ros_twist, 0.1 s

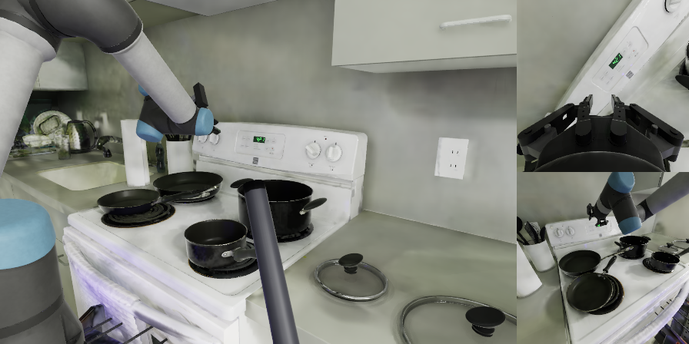R 701 340 274, 87 0 -49, -38 -63 -68, 38. Camera -76 -496 378, 75 61 -24, 63 -78 0

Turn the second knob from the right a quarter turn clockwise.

twist: {linear: {x: 0.000, y: 0.000, z: 0.000}, angular: {x: 0.00, y: 0.00, z: 0.00}}
gripper: {position: 0.038}
